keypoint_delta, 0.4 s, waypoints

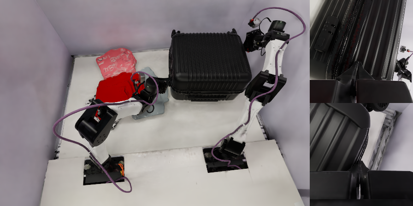R 492 699 720, -31 61 73, 91 -3 42, 0. L 58 726 518, 39 29 87, 13 -96 26, 0. Camera 884, -2 89 46, 100 2 0

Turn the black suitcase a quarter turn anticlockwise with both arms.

R491508500493505491493506492 L506498492500508498500507496
